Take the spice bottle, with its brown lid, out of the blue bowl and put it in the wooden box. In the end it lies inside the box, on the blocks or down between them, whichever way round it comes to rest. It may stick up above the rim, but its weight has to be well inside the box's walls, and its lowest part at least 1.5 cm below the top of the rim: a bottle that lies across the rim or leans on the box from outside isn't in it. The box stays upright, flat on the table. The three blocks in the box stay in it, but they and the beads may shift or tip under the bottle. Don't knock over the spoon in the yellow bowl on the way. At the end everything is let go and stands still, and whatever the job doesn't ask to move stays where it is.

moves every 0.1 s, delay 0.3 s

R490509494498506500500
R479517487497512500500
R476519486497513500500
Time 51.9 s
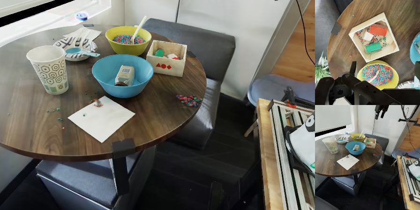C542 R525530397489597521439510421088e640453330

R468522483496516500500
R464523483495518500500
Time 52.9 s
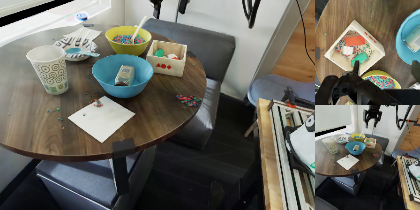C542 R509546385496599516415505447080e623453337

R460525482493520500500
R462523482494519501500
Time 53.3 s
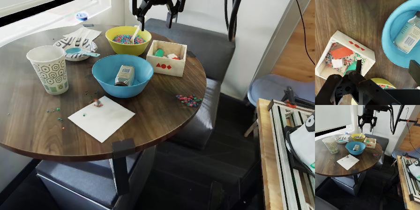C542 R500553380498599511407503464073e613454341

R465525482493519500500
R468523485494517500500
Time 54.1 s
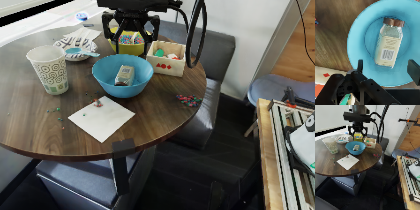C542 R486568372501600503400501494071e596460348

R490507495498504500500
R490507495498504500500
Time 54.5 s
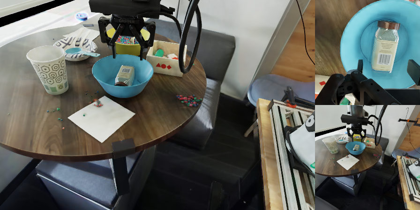C542 R484571371501600502400501499071e593461349

R493502497
R494499497
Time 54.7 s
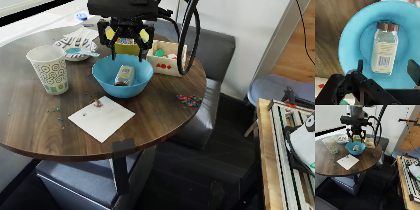C542 R483573370501600501400501501071e593462349

R494498497
R494498497
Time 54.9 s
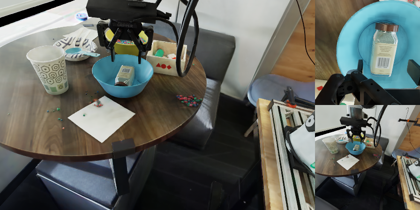C542 R483574370501600501400501501071e592462350

R494498497
R495499498
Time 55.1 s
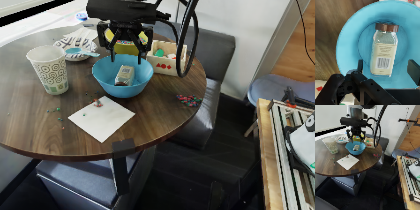C542 R483574370501600501400501501071e592462350

R496500499
R498500499
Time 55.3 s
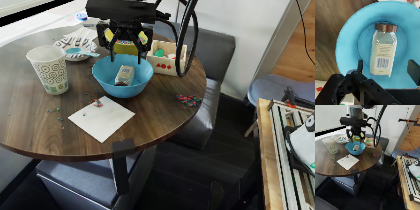C542 R482574370500600501400500502071e592462350

hold
hold
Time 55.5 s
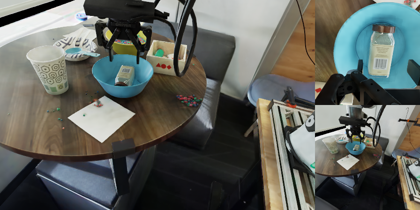C542 R481573369500600500400500502071e591463350

R502500501
R502499501
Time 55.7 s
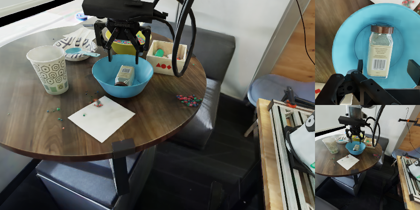C542 R481573369500600500400500503071e591463350

R502499501
R502499500
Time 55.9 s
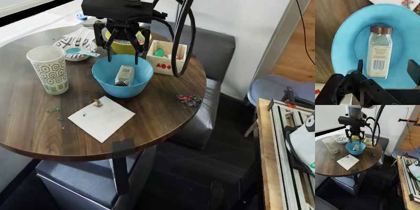C542 R481574369500600500400500503071e591463350

R502499500
R502499500
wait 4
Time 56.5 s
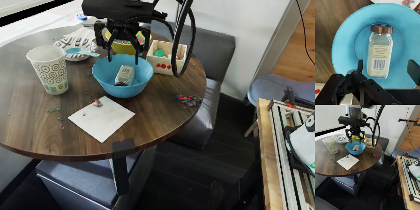C542 R481574369500600500400500503071e591463350

R501511499500503500500
R500522498500506500500
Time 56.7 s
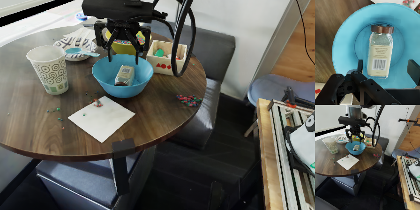C542 R481574369500600500400500503071e591463350

R500523497500505500500
R499528497501504500500
R499528498501504501500
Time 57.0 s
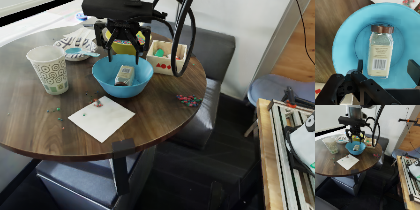C542 R481574369500600500400501504071e591463350

R499527500501503502500
R499521501502502502500
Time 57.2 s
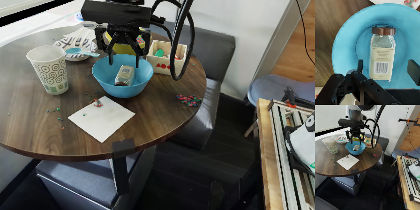C542 R481577369502600499400502507071e589464350

R499518502502501502500
R499515502502501502500
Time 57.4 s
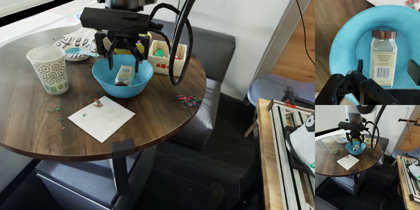C542 R481580368502600498400502509071e588465351

R499515502502500502500
R500515502502500502500
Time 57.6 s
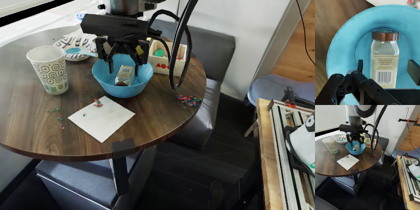C542 R481583368502600498400502510071e587465351

R500513502503500502500
R500513503503500502500
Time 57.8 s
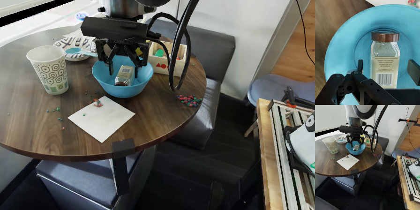C542 R481584368502600498401502510071e586466351

R500514503503500502500
R500513503503500502500
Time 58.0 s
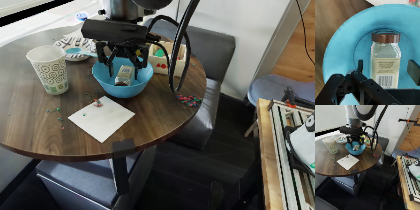C542 R481586368502600498401502510071e586466352

R500511503503499502500
R500508503503499502500
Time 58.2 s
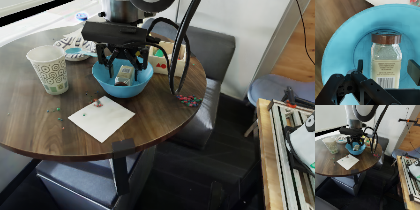C542 R481587368502600498401502511071e585467352

R500506503503499502500
R500505503503499502500
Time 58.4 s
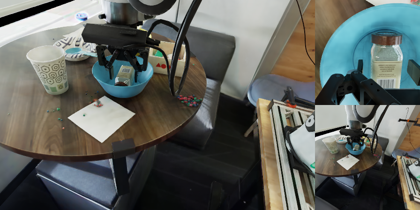C542 R481588368502600498401502511071e585467352

R500505503503499502500
R501505503
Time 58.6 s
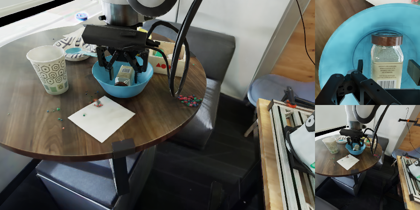C542 R481588368502600498401502511071e585467352

R502503502
hold
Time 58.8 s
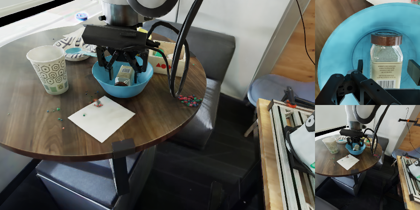C542 R481589368501600498401501510071e585467352

hold
hold
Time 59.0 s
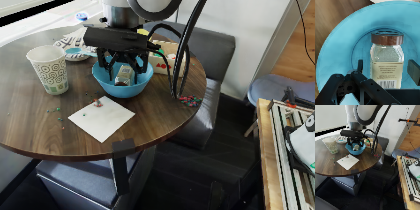C542 R481590368500600500400500510071e585467352

hold
hold
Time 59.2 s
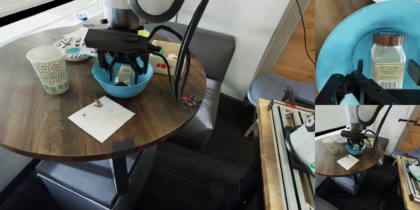C542 R481590368500600500400500510071e585467352

hold
hold
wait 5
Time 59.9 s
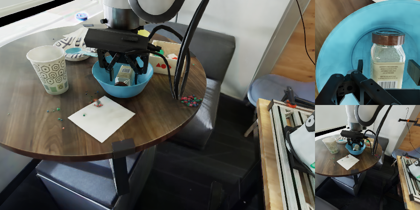C542 R481590369500600500400500510071e585467352

hold
hold
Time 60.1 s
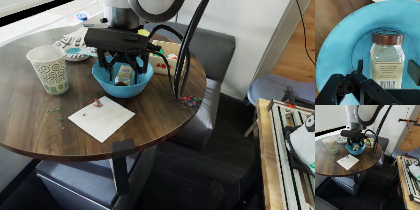C542 R481590369500600500400500510071e585467352

R501500500500500499460
R501500500500500499460
R501500500500500499460
R501499500500500499460
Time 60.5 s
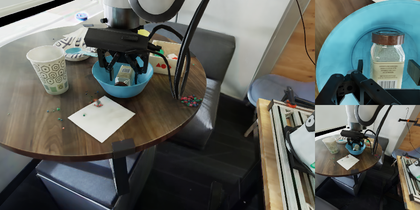C542 R481590369500600500400500510069e585467352

R500499500500500499460
R500499500500500499460
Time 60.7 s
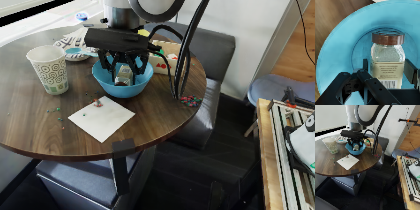C542 R481590369500600500400500510053e585467352

R500499500500500500460
R499499500500500500460
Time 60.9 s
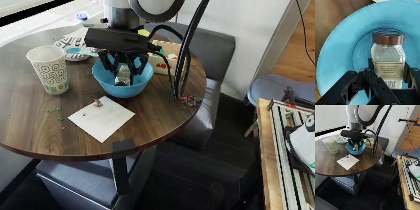C542 R481590369500600500400500510043e585467352

hold
hold
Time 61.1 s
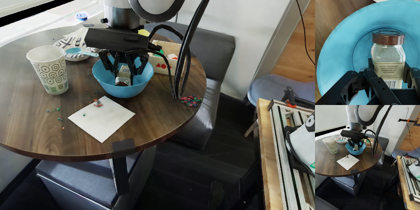C542 R481590369500600500400500510043e585467352

R499490500
R499481500
R498464500
R498450500
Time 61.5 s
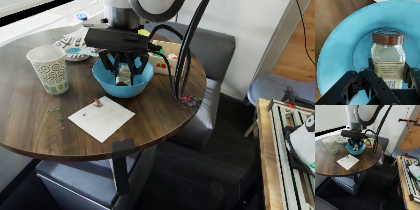C542 R482590369501600500400500510043e585467352

R504438506499501501490
R510431512
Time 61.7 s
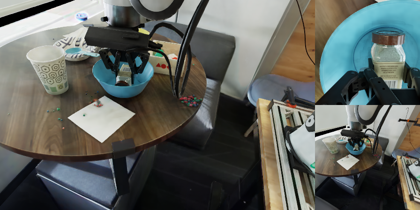C542 R482588369501600501401501510042e586466351

R519445519497502501490
R524460524497501502490
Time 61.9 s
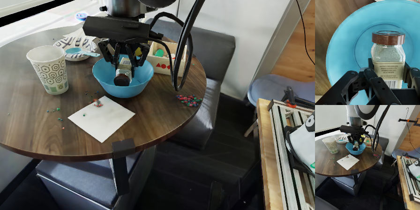C542 R482581370501600502401501510042e589464350

R528475527496500502490
R521490517496499501490
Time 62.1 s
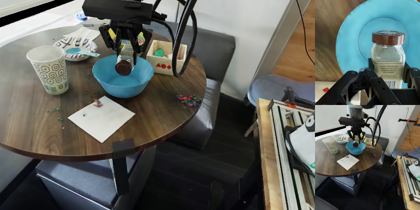C542 R484571372502600503401501512042e593462349

R523498518496499501490
R525501519496499502490
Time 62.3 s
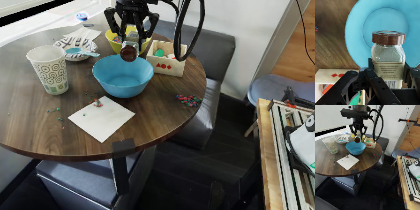C542 R487564377502600503401501513042e597460348

R529501524496499502490
R523500518497499503490
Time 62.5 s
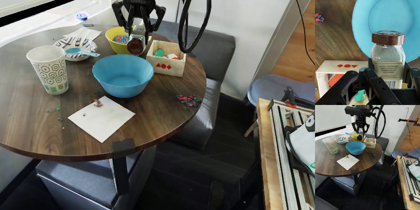C542 R491562382502600503401502514042e600458348

R523499520497499503490
R524499521497499504490
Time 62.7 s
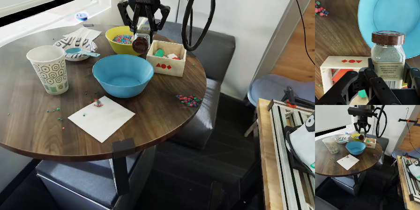C542 R495562385503600503401503514042e602458348

R526500525497499504490
R519500519497499505490
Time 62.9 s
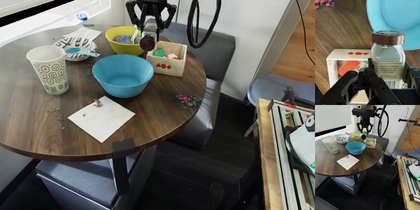C542 R499562390504600503401504515042e604457348

R520502520497499505490
R518503519497499505490
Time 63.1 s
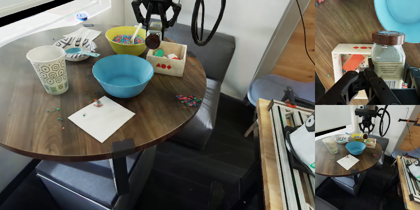C542 R503562393505600503401504515042e606457348

R518505520498499505490
R512504514498499505490
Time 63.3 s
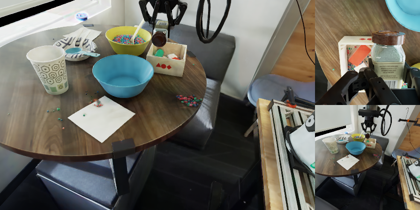C542 R508562398505600502401504516042e607456348

R509506511498499505490
R505508508498499505490
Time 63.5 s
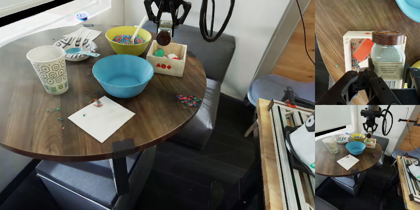C542 R511563401505600502401505516042e609456348

R504509507498498505490
R503509507498498505490
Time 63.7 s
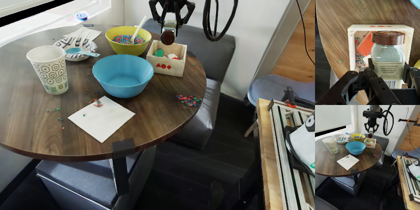C542 R514564404505600502402505517042e610455348

R501508506498498505490
R499508504498499505490
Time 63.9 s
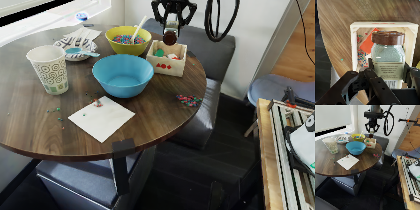C542 R516565406505600502402505517042e610455348

R497509502498499505490
R495510501498498505490
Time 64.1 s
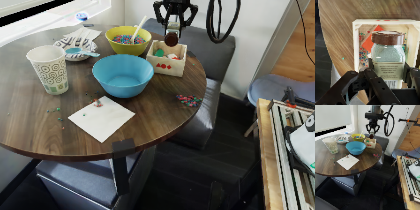C542 R518566407505600502402505517042e610455349

R495511501498498505490
R494510501498498505490
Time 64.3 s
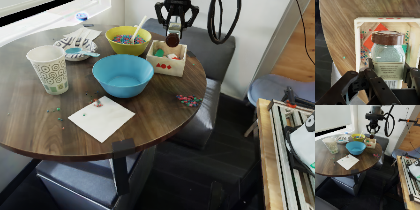C542 R519567408505600501402505517042e610455349

R493507502498499505490
R492505502498499505490
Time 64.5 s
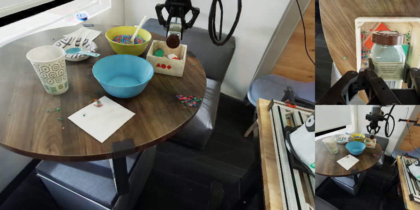C542 R519568408505600501402505517042e610455349

R491504501498499505490
R491504501498499505490
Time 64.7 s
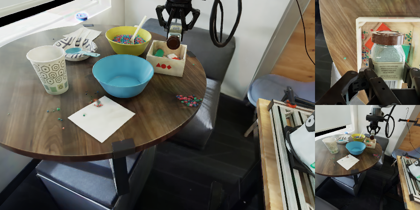C542 R520569408505600502402504517042e610455349

R491504501498499505490
R493504501499499504490
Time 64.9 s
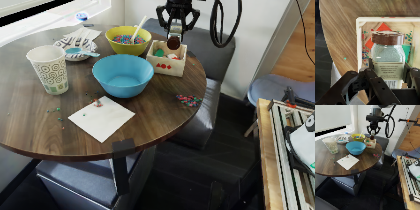C542 R520569408505600502402504517042e610455349

R496503501
R498502500
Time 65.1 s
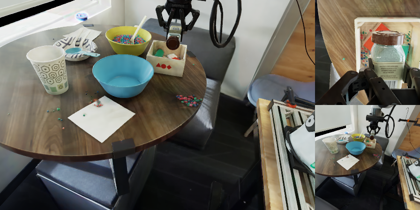C542 R519569408503600501401503517042e610455349

hold
hold
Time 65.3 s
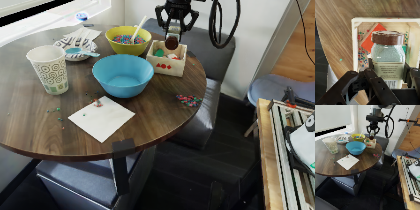C542 R518570408501600500401501517042e610455349

hold
hold
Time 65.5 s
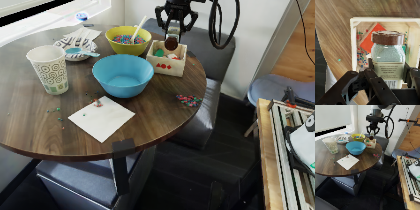C542 R518570409500600500401500516042e610456349

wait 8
R499507500
R498515499
R498522499
R498525500
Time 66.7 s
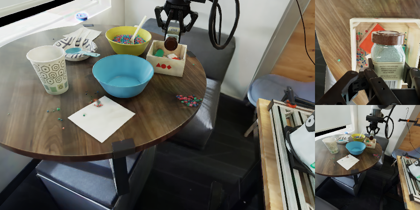C542 R517570408500600500401500516042e610456349

R499524501
R498517501
